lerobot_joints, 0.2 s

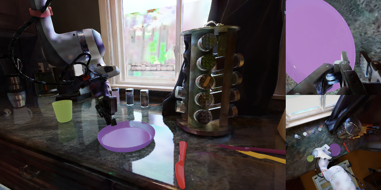R joints -30 11 29 -147 -46 138 60, 383 -65 27, -16 -40 -90, 33 84 -43, 20. Camera -36 -393 252, 88 41 -23, 42 -91 -3
{"j1.pos": -29.6, "j2.pos": 10.8, "j3.pos": 28.5, "j4.pos": -147.2, "j5.pos": -46.5, "j6.pos": 137.7, "j7.pos": 60.5, "grip.pos": 24}

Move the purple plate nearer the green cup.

{"j1.pos": -29.5, "j2.pos": 11.0, "j3.pos": 28.3, "j4.pos": -147.1, "j5.pos": -46.7, "j6.pos": 137.9, "j7.pos": 60.8, "grip.pos": 24}
